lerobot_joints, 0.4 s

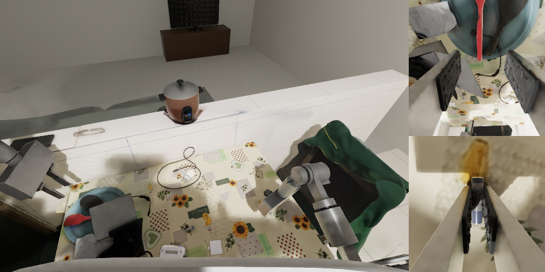R joints 124 -82 -105 -75 18 98 -21, 475 -271 16, 13 8 -99, 55 -83 1, 9. L joints -111 -54 97 -114 -62 116 -129, 434 515 245, 4 -29 -96, 99 12 0, 42. Torso joints 343. Base. Camera 60 2 850, 73 1 -68, 0 -100 -1
{"right_j1.pos": 124.3, "right_j2.pos": -82.0, "right_j3.pos": -104.6, "right_j4.pos": -74.9, "right_j5.pos": 18.1, "right_j6.pos": 98.0, "right_j7.pos": -20.7, "right_grip.pos": 10, "left_j1.pos": -111.3, "left_j2.pos": -54.2, "left_j3.pos": 96.6, "left_j4.pos": -114.1, "left_j5.pos": -61.6, "left_j6.pos": 115.7, "left_j7.pos": -128.7, "left_grip.pos": 45, "t1.pos": 343.0, "forward.pos": 0.0, "left.pos": 0.0, "turn_left.pos": 0.0}

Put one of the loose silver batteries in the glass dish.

{"right_j1.pos": 124.9, "right_j2.pos": -82.0, "right_j3.pos": -104.4, "right_j4.pos": -77.2, "right_j5.pos": 18.1, "right_j6.pos": 101.1, "right_j7.pos": -20.5, "right_grip.pos": 0, "left_j1.pos": -111.3, "left_j2.pos": -54.2, "left_j3.pos": 96.6, "left_j4.pos": -114.1, "left_j5.pos": -61.6, "left_j6.pos": 115.7, "left_j7.pos": -128.7, "left_grip.pos": 45, "t1.pos": 343.0, "forward.pos": 0.0, "left.pos": 0.0, "turn_left.pos": 0.0}
